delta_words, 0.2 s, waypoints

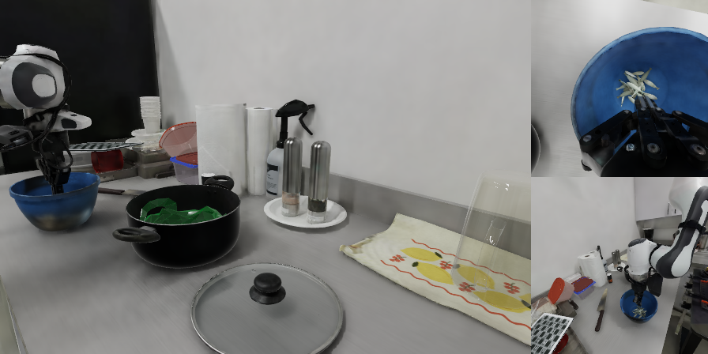R -511 287 770, -3 100 -1, -80 -1 60, 3. Camera 368, 1 29 96, 100 -2 0

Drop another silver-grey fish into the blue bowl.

R right 8 up 5 away 6 tipaway 1 cw 4 tipright 2 open 31
